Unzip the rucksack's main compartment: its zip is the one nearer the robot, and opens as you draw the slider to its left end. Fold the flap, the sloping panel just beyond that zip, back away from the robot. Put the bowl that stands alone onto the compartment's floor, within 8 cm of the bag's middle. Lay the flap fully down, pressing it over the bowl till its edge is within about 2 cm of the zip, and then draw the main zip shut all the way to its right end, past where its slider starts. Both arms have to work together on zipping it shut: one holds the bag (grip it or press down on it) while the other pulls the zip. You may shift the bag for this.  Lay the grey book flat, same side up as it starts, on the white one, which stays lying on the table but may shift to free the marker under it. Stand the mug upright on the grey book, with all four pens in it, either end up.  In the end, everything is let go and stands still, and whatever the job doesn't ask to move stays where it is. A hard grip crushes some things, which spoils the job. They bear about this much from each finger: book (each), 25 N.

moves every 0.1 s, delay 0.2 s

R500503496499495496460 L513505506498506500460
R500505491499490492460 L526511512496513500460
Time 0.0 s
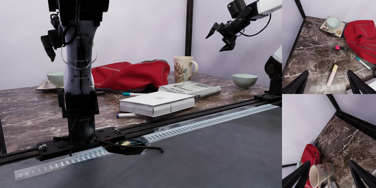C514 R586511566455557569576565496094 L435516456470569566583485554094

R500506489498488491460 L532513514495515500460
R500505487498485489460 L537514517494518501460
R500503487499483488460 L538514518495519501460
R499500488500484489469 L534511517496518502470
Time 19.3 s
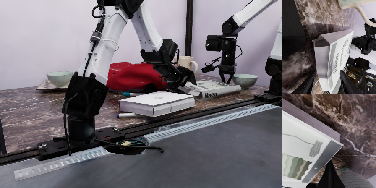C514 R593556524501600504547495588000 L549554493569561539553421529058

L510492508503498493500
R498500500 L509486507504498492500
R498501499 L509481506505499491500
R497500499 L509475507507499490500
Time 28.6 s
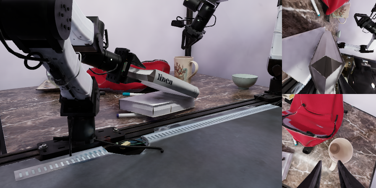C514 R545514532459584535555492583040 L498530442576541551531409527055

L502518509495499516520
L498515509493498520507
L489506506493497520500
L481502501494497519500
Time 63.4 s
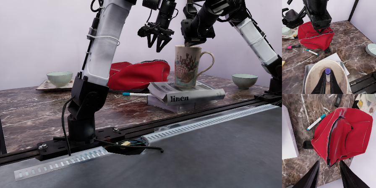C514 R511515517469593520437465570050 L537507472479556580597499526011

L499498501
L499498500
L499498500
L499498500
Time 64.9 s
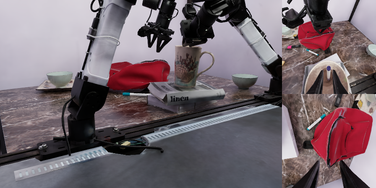C514 R511514517469593520437465570050 L536507473479556580597499526022

L468469498499485480500
L459481502495483478500
L457493503491482477500
L460502502489483477500
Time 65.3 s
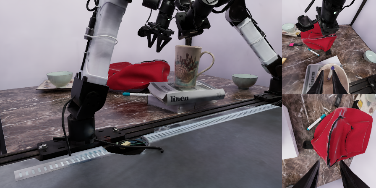C514 R511514517469593520437465570050 L528499473477558578591485538022

L464508499488484477500
L464512498487485477525
L464514499487485477525
L464515499487485477516
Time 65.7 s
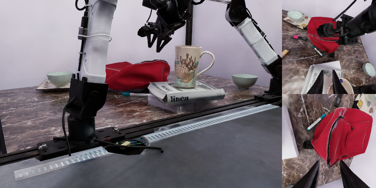C514 R511514517469593520437465570050 L514499477476568569578471556030

L465517500487486477500
L480514497490491482500
L481516498490492482500
L482517500491491481500
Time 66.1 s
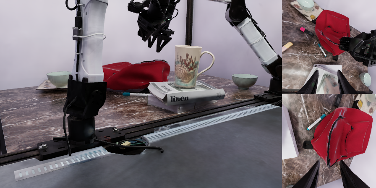C514 R511514517469593520437465570050 L499502479477578558560465572046

L484516501492492482500
L478515504493490481500
L480515505493491480500
L485513504494493481500
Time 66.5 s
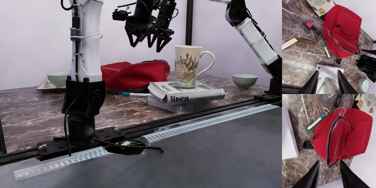C514 R511514517469593520437465570050 L490507480480585549548464580046

L482513506494491481500
L482514507494491480500
L487513506494493481500
L482515507494491481500
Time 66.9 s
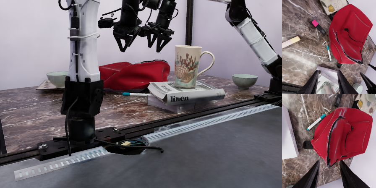C514 R511514517469593520437465570050 L480512482487590542533464588046

L483519508493492480500
L487519507493493482500
L482523509492492481500
L483525510491492480500
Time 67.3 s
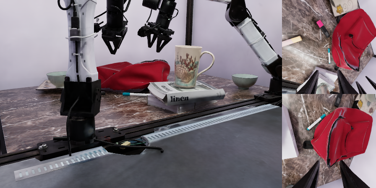C514 R511514517469593520437465570050 L469514484495593537516465592046

L487521510492493481500
L482519512492492481500
L483515513493492480500
L487511511495493482500
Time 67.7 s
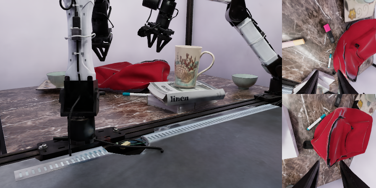C514 R511514517469593520437465570050 L459522486502596528500472596046

L483514509493492481500
L483516508492492480500
L487512509493493481500
L483515507493492480500
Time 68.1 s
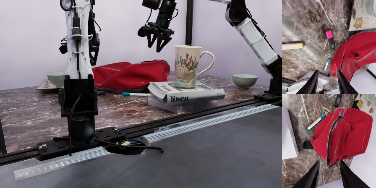C514 R511514517469593520437465570050 L448526490513596524484478596046

L487513505493492480500
L488511506493493480500
L496508504495495484500
L500507503495496485500
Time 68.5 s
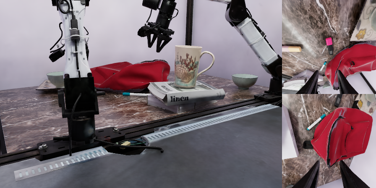C514 R511514517469593520437465570050 L439530493521595522473484595046

L504505502496497486500
L501504504496497486500
L500506503496496487500
L501506501496497487500
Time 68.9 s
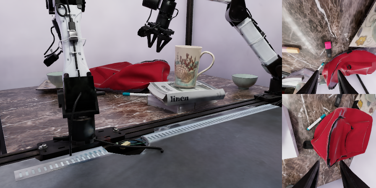C514 R511514517469593520437465570050 L435532494526594520468489594046

L504504501496497488500
L505502502497497488500
L505503502497497489500
L505503501497497489500
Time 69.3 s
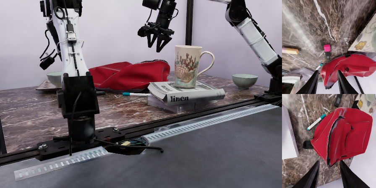C514 R511514517469593520437465570050 L432534495529594519464493593046

L507502501497498490500
L509501501498499490500
L511500500498499491500
L512500500498499491500
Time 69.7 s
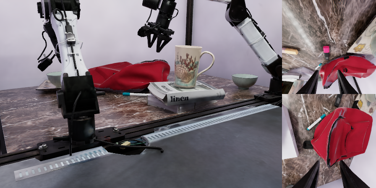C514 R511514517469593520437465570050 L430535495531593518462495592046

L511500500499499492500
L511500501499499492500
L509501501499500493500
L507501500499499494500
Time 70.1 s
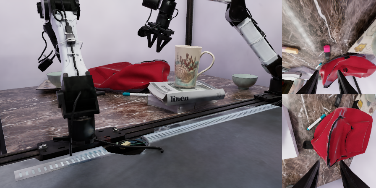C514 R511514517469593520437465570050 L431534495534593518462496592046

L505500500499500496500
L503499499
hold
hold
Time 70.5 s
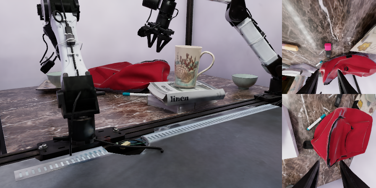C514 R511514517469593520437465570050 L433535495539591517462500592046

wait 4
L501515502
L503530503
L504534503
L506538505
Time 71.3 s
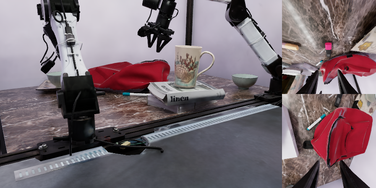C514 R511514517469593520437465570050 L434537495539591516462500592046

L505534509503501502500
L505533509503501502500
L505527508503502502500
L506523508503502502500
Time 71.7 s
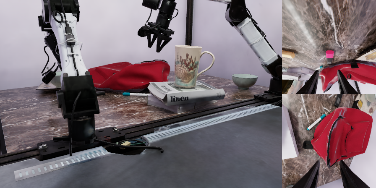C514 R511514517469593520437465570050 L434547494540591515461502592046

L507520507502502502500
L508519506502502502500
L509519505
L508518503
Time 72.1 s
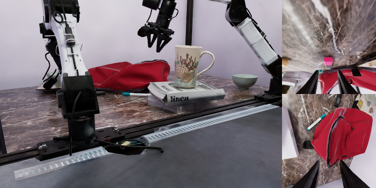C514 R511514517469593520437465570050 L434552496539591517461500592046

L507514503
L506513503
L506514502
L507516501
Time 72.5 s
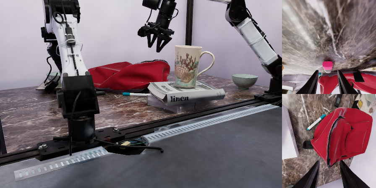C514 R511514517469593520437465570050 L435555496539591517461499592046

L507514500
L507511501
L507508501
L507507501500502501495
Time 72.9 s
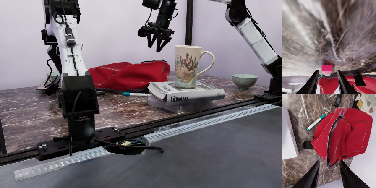C514 R511514517469593520437465570050 L435557496539591517461499592046

L507507500499502501495
L507507500499502501492
L506506500499501501492
L503505499499501501492
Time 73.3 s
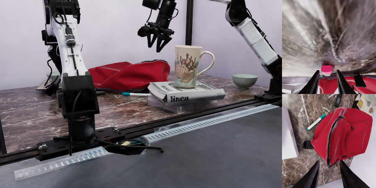C514 R511514517469593520437465570050 L436558497539591517462499592040

L499502499500500501492
L497501500500500501492
L498500500500500500492
L498499500500500500492
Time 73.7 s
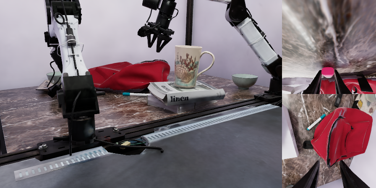C514 R511514517469593520437465570050 L437559496539591516463499593028

L498499500500500500492
L498499500500500500495
L499499500500500500495
L499499500500499500506
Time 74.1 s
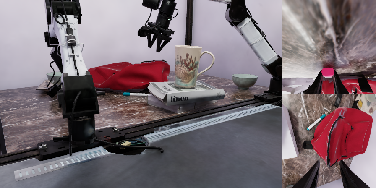C514 R511514517469593520437465570050 L437559496538591516463499593025

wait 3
L500483500503505506500
L500466500507510511500
L507452497510515516500
L517439495514519520500
L531434492515521521500
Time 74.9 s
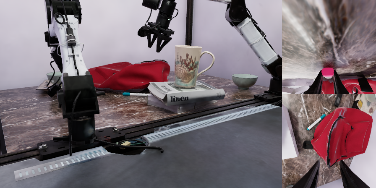C514 R511514517469593520437465570050 L436557496534593516467496594025

L539438490515522521500
L541445490515521521500
L540451488514520520500
L537452490515519521500
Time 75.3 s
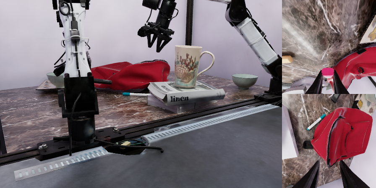C514 R511514517469593520437465570050 L448539493521595522489480597025

L536450492516519521500
L536449493517518521500
L536449492517518521500
L535450491517518521500
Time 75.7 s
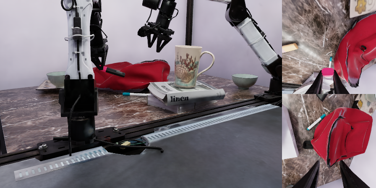C514 R511514517469593520437465570050 L462527489509595529513470594025

L534451490516518522500
L534451488516517522500
L533449488515517522500
L533445489516516522500
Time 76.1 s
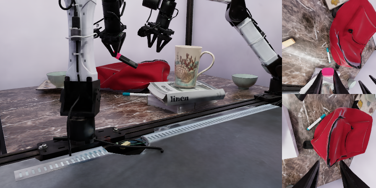C514 R511514517469593520437465570050 L476515486499591541537462585025

L531440491518516521500
L531439490518516521500
L530439489518516521500
L530439489518516521500
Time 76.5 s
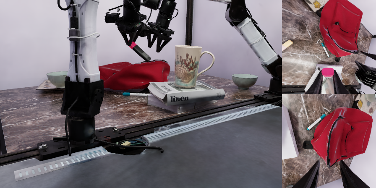C514 R511514517469593520437465570050 L492501482492584554562462569025

L529441489518516522500
L531447489517515523500
L534452490516515523500
L535465491514512522500
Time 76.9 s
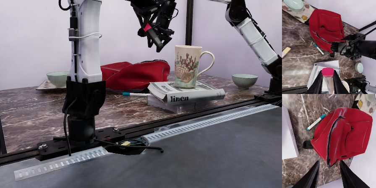C514 R511514517469593520437465570050 L506485478491573568579464549025

L534473491512510519500
L527479492511507516500
L528482492510506514500
L530484491510506512500
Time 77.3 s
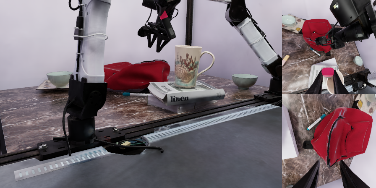C514 R511514517469593520437465570050 L518480475490566574589473536025

L530486492510505511500
L525500494508504510500
L519511497506502510500
L510523501503501509500
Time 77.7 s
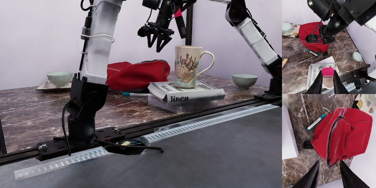C514 R511514517469593520437465570050 L530480471491562578594480527025

L507532504501500508500
L506537506500500507500
L507533506500500505500
L506520506
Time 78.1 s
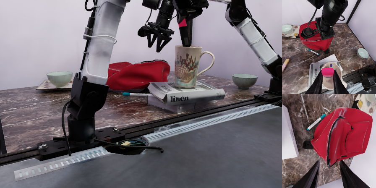C514 R511514517469593520437465570050 L531491470485563576596491527025

L506517506502500501500
L506515506502500501500
L505517505501500501500
L505512505
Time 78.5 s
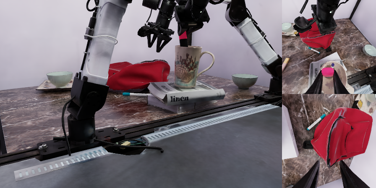C514 R511514517469593520437465570050 L532499471483564574596495527025

L504511504501500501500
L504508504501500500500
L503509503500500501500
L503510503
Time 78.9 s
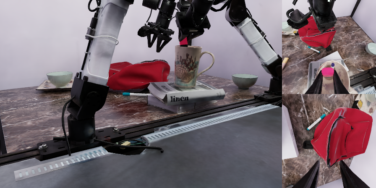C514 R511514517469593520437465570050 L533503471481565574596497527025

L503510502
L503510502500500500500
L503509502500500500500
L503506503
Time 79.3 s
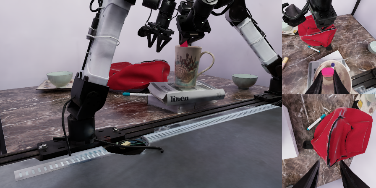C514 R511514517469593520437465570050 L534507471480566572596500527025

L503504502
L502502502
L502501502
L502501502
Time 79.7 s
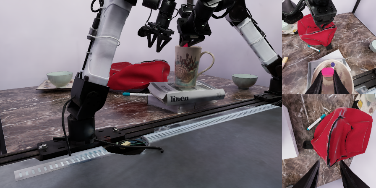C514 R511514517469593520437465570050 L534508471480566572596501527025

L502500502
L501500502
L501499501
L500498501
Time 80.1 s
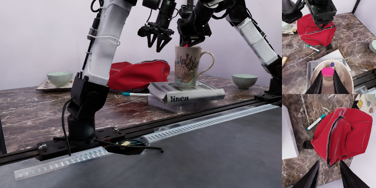C514 R511514517469593520437465570050 L534509472480566572596500527025

L500497500
L499497501
L499497500
L499497500
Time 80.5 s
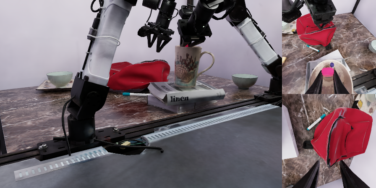C514 R511514517469593520437465570050 L535509472480566572596499527025

L499497500
L499497500501500500514
L499498500500500500511
R498510501 L494484496501500498507
R496520502 L489470492502500496500
R496525503 L487462489502501494500
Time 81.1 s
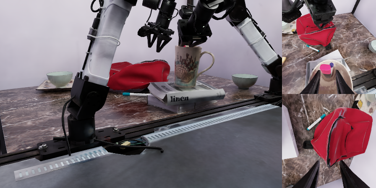C514 R511515517469593520437465570050 L535509472480566572596499527036

R494521503 L473465489497501494500
R491514504500501504500 L461475491492502494500
R491510504501501505500 L453488492487503496500
R493504504501501504500 L463500493488503499500
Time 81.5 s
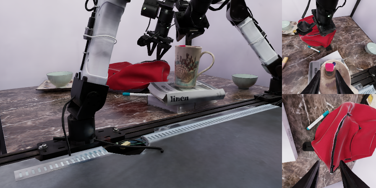C514 R510525517473594519436467570050 L530500470485566573596493526036

R495504504501501504500 L467507491486505499500
R496504504500501503500 L469513490484507499500
R497508504 L461515489481508499500
R498505504 L469507493486506498500
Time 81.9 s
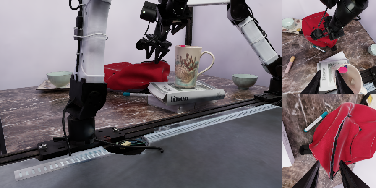C514 R509527517470593519437465570050 L517500469486574566596495527036

R498506504 L472509491486507497508
R498508503 L473515489484508497508
R498511503 L466523489481508498505
R499508503 L473515492485506498500
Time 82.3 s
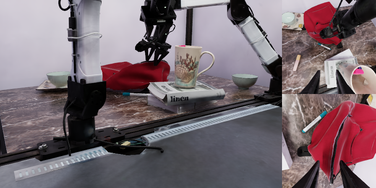C514 R508529518470593520438465570050 L506502469488581557597496525043

R499506502 L476516490485508497500
R500505502 L477519489485509496500
R500505502 L470525488482509496500
R500505502 L477518491487507496500
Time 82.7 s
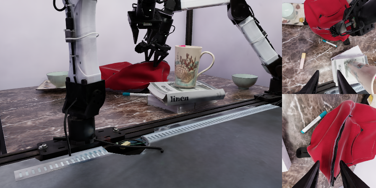C514 R508530518469593520438464570050 L495507469490588547597499524043

R501505502500500500460 L480517491487508496500
R501505502500500499460 L480519490486509496500
R504506499499500498464 L472523490484509495500
R505514498499499495479 L477518491487506496500
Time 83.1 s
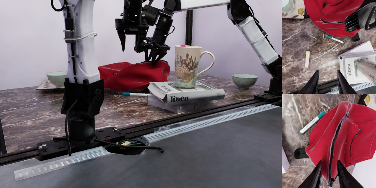C514 R507528519465591521440461570022 L485513468491593536598501521043

R505513498499499495479 L480520490485508496500
R505511498499499495479 L480522490484509495500
R505511498499499495490 L473528490481509495500
R505510498499499496490 L478525491484506496500
